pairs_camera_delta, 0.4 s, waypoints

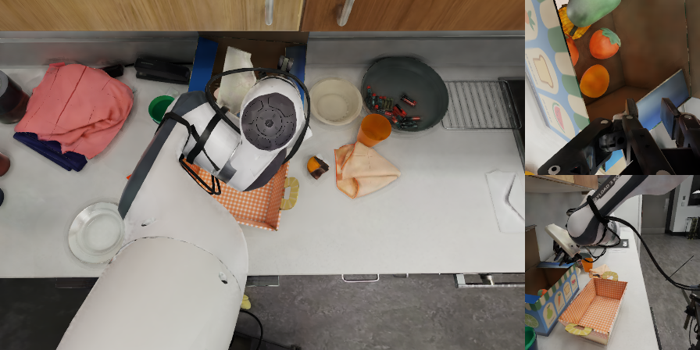R 36 -203 685, 8 -40 91, 28 -87 -41, 29. Camera 795, 1 -30 -95

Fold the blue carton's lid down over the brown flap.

position x=-12 y=+2 z=-28 rotation rx=+4.0 ry=+1.9 rz=+3.0 grip=+59
